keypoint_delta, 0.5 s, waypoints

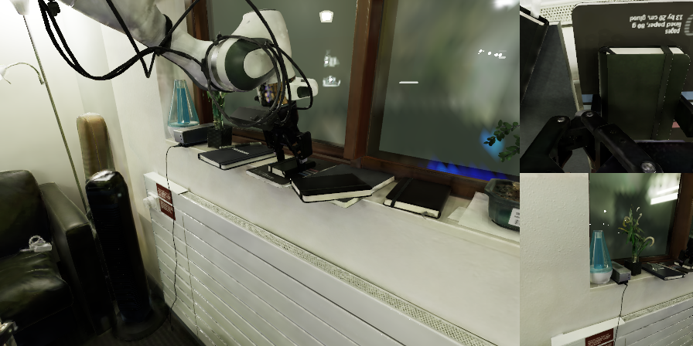R 75 226 668, 20 97 16, -62 0 79, 68. Camera 250, -1 34 94, 100 2 0

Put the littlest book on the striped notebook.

R499499500509501489490501511
